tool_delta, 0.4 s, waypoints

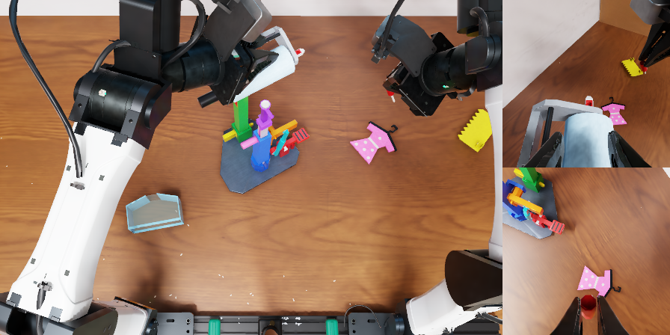R 222 582 347, -32 87 36, 58 -12 80, 9. L 18 499 348, 78 41 47, 52 -1 -85, 27. Camera 909, 0 94 33, 100 0 0

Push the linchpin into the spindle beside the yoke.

R580473461498533510491 L510504502498503502499
